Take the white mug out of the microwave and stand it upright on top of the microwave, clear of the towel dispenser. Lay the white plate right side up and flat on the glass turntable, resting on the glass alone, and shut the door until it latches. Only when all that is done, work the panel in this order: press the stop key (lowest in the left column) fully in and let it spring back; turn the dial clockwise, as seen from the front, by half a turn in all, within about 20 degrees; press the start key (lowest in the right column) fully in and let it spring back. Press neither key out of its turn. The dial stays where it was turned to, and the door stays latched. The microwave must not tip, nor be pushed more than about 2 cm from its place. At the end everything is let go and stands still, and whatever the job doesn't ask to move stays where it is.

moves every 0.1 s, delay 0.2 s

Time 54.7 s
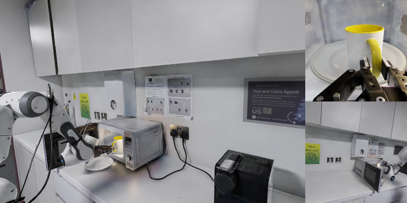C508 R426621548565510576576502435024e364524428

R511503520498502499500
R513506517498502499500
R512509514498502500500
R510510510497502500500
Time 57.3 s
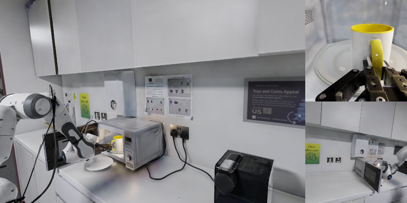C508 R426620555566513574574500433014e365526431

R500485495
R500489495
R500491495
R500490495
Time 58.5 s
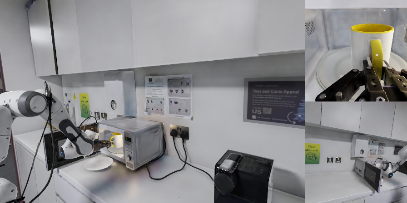C508 R426613553566511574574500433014e363523427

R500502502
R500502502
R491501490
R482500478
R474498467
R469494459
R466490454
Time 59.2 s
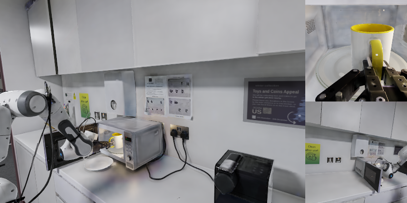C508 R424615551566511574574499433014e363522426

R474489463
R474489462
R474489460502501501490
R471490457
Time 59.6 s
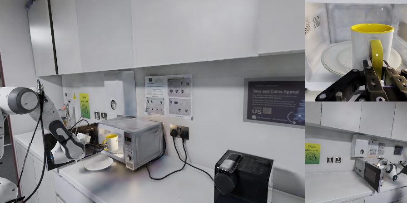C508 R416615541566511574575498434014e359518419

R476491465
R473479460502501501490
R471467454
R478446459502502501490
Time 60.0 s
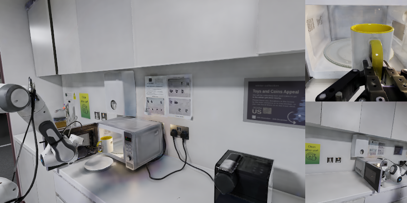C508 R409614531567511574574498433014e355515410

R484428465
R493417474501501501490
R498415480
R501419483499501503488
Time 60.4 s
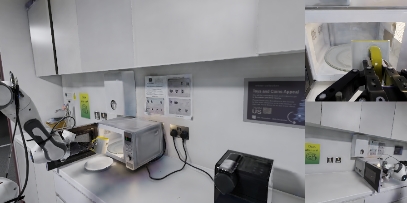C508 R404600523569509572572499431013e350512395

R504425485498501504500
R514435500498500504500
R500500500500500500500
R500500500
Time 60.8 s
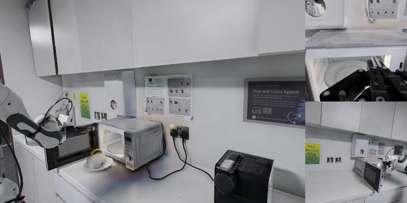C508 R405574518571507571571499429000e345512375

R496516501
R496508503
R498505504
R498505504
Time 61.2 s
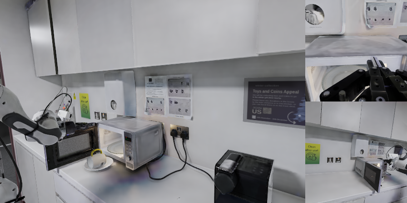C508 R406570517571506570570498429000e344513371

R498510505497499505540
R497514506493499509540
R497522507487499514540
R498526509483499517539
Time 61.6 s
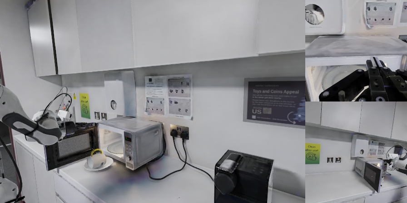C508 R406570517571507570570498429007e344513371

R500527511481499519530
R501528513480498520521
R500530515480498521512
R500531517480497521500
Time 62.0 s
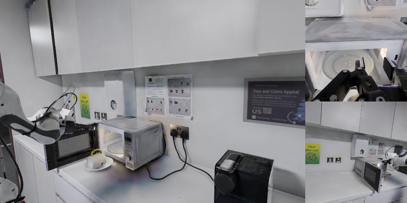C508 R405576516570527566569498428042e345512372

R499531517480497520500
R499530518481496520500
R497529518481496520500
R495529519482495520500
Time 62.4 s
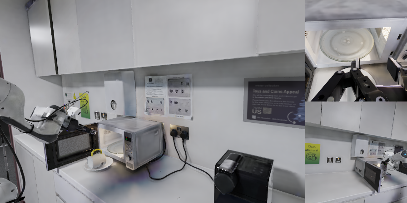C508 R405584517563553557569497427050e347512376

R496528519482496519500
R497528518481497518500
R497527518481498518500
R498527519481498517500
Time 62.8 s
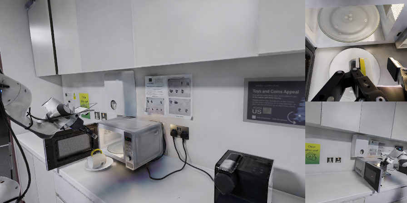C508 R404592518548575546571498429050e352511381

R499526519481498517500
R500525519482498516500
R501518519487498512500
R502515519489499510500
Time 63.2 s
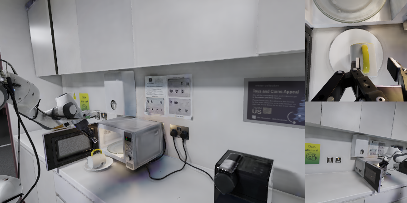C508 R403600519532590530572498430050e355511389

R502514517489499509500
R501511515491499508500
R502509515492499507500
R502509514493499507500
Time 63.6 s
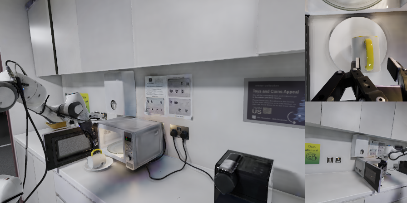C508 R403605521521596518572497431050e356512398

R503507513495499505500
R503507513495500505500
R503507512495500504500
R503506511495500504500
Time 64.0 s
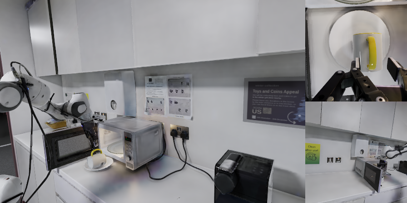C508 R402607522515598512573497432050e357513404

R503505512496500504500
R503505511497500503500
R504504511498499503500
R504503510
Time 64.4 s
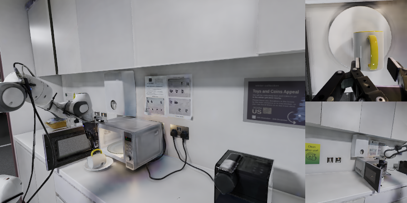C508 R402609522511599507573497432050e357514408

R504502510
R504501509
R504501508
R504501507
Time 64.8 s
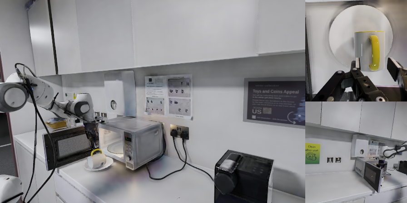C508 R402609523509599506573497432050e357514409

R503502505
R501501504
hold
hold
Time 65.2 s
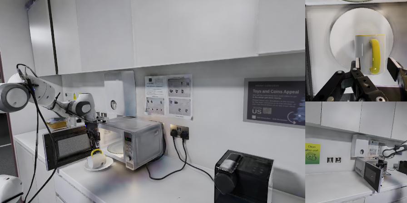C508 R403610525509599506573498432050e357515411

R499499499
R499499498
R499499498
R499499498
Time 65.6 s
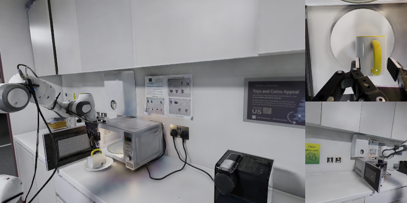C508 R403610525509599506574498432050e357515412

R499499498
R499499498
R499499498
R499499498
R499499498
R499499498
R499500498
hold
hold
R499501498
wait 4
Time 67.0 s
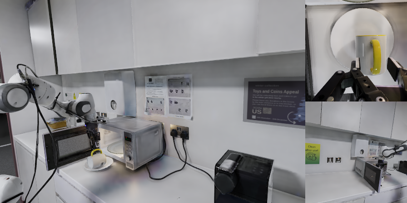C508 R403610525509599506574498432050e357515412

hold
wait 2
R502509497500500503484
R503516493501499505484
R504516494501498505486
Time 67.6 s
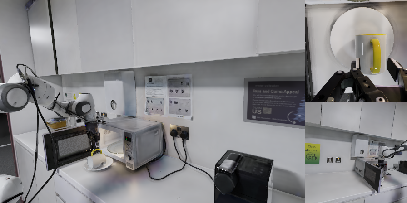C508 R403610524508599506574498432049e357515411

R506518496501498505500
R506518498502498504500
R505515501502498503500
R506516503
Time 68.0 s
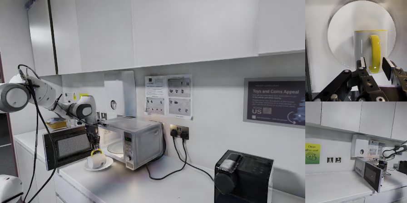C508 R402614522503600505574501432034e358515411

R506515505
R506514506
R506515507
R506515507
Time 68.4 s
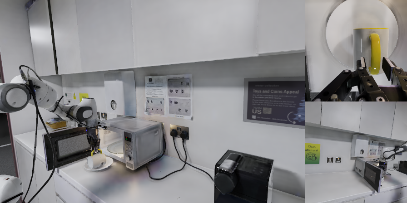C508 R402617521501600506574503433034e358515411

R506513507
R506512507
R506512507
R506510507
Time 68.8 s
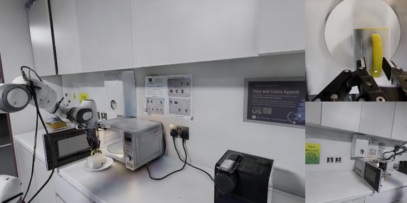C508 R402620521501600506574503433034e358515412

R506508507
R506507507
R506506507
R506505506
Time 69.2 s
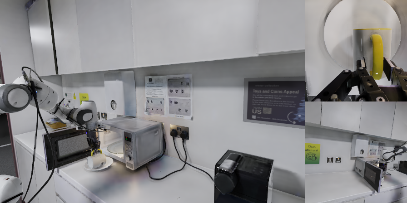C508 R402621521501600506574503433034e358516413

R504503505
R502501504
R501499504
R500497503
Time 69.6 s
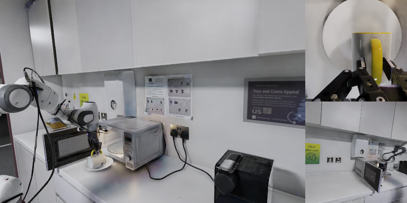C508 R404623522501600507575504434034e358516414

R500498502
hold
hold
hold
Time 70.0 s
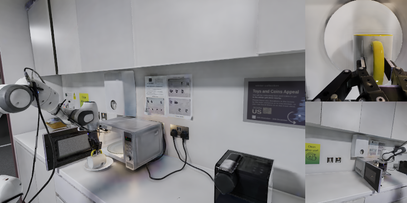C508 R404622523501600507575504434034e358516415

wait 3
R501499498499500500493
R503498496499500500493
R503498496499500500492
R502498497
R501499497
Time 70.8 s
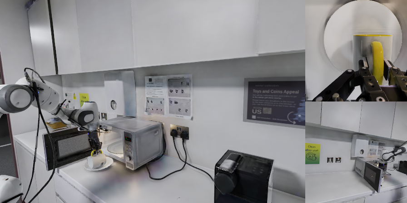C508 R404623523501600507575504434027e359516415

R500499498
R500499498
R500499498
R500499498
R500499498
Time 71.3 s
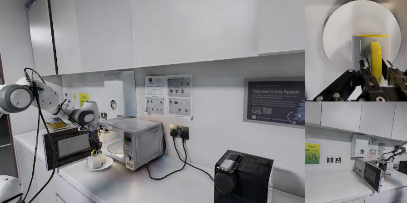C508 R405622522501600507575504433025e359516415

hold
hold
R501499499500500500476
R501499499500500500476
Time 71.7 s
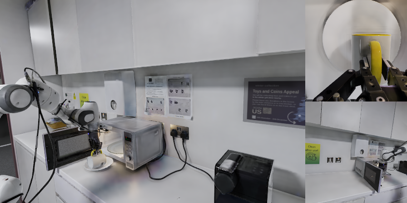C508 R405622522501600506575503434025e359516415

R501499499500500500478
R501499499500500500486
R501499499500500500486
R501499499500500500486
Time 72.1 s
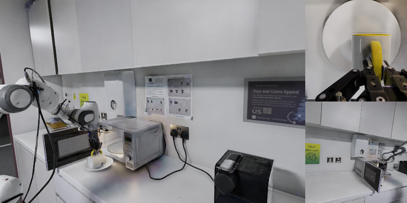C508 R405622522501600506575503434014e359516415

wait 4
R498490499
R498481497
R497473497
R497466497
R498472498
R498480499
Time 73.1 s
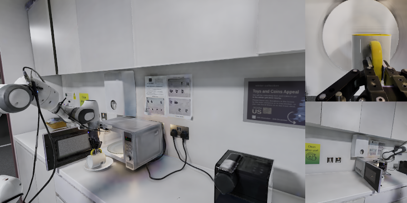C508 R404619521500600505575503434014e359516414

R499490500
R499495501
R500497501
R500497501
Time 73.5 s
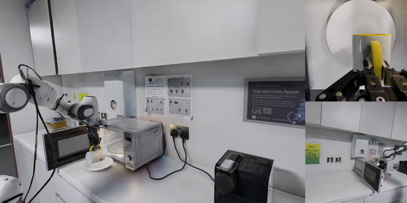C508 R404614520500600506575504434014e358515411

R499497502
R499497502
R498497502
R499498502
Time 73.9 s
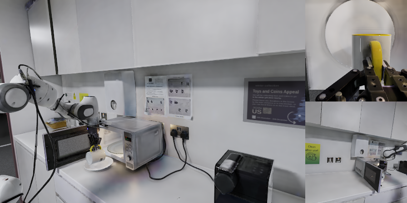C508 R404614520501600506575503434014e358515411

R499498501
hold
hold
hold
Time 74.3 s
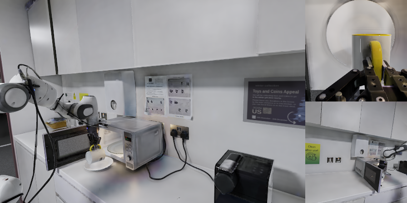C508 R404613521501600506575503434014e358515410

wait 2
R501495500504500496490
R501489499507500493490
R500481498512501489490
R497475495516501487490
R495471492518501485490
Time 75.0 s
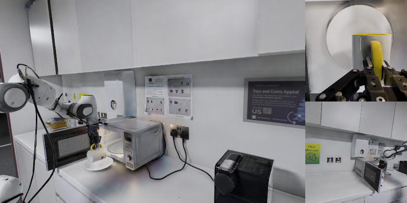C508 R405611522506599509575502434014e358514408

R494469489520500485490
R493469488520500485490
R494470487520500485490
R495471488520500485490
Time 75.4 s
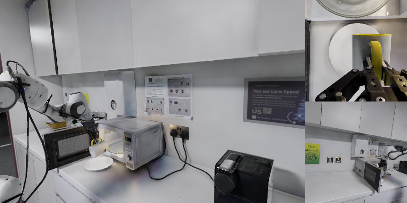C508 R406602522523594525574500433014e356512397

R496472489520500485490
R496472490520500485490
R497472490520500485490
R497471490519500485490
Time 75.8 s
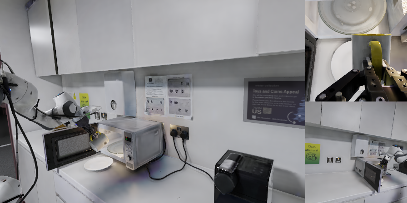C508 R406592521540582542573499432014e354511384

R498471491519500485490
R499470492519500485490
R500470493519500485490
R503471496519500485490
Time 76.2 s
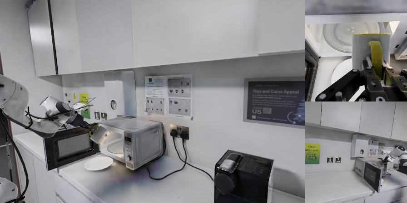C508 R406582520554563556573499431014e348511377

R505471499519501485490
R509472503519501485490
R512470509519500485490
R517468514519501485490
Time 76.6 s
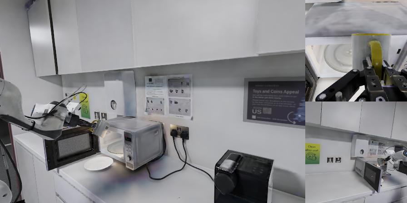C508 R407573518564541565572498431014e340512375

R520467519519501485490
R524471524519501485490
R526476530519500485490
R529489538516500488490
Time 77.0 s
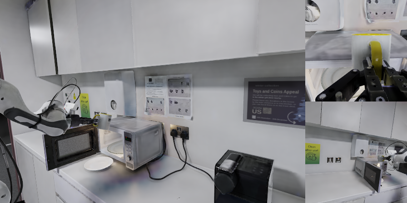C508 R412564520570515570571498429014e339512376

R531500543512500491490
R525507539507499495490
R527513541505499497490
R529516541503499498490
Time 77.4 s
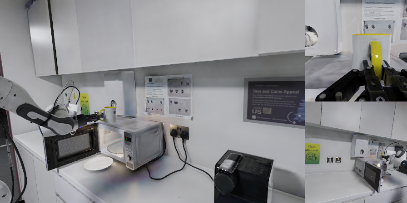C508 R420558526571494570570499429014e343511383

R526514534
R528516534502500500490
R528516532502501500490
R525514527
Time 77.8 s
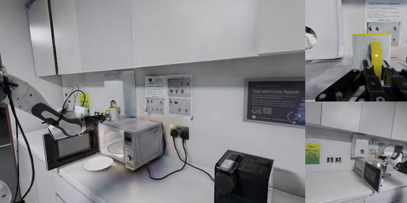C508 R426561535570489570571500429014e350511394

R523516524
R520517521500500499490
R517514516
R514515512
